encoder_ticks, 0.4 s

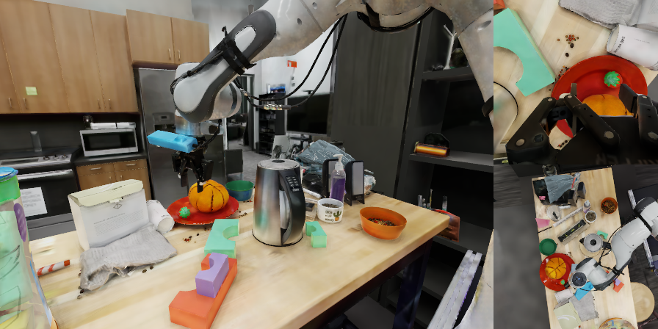R joints -1 25 20 -103 -11 134 92, 651 199 142, 12 4 -99, 92 36 12, 62. Camera 58 457 370, 76 -61 -25, -63 -78 -2
2038,2330,2275,879,1921,3570,3100,62

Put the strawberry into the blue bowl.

2081,2524,2224,1125,1905,3518,3121,62
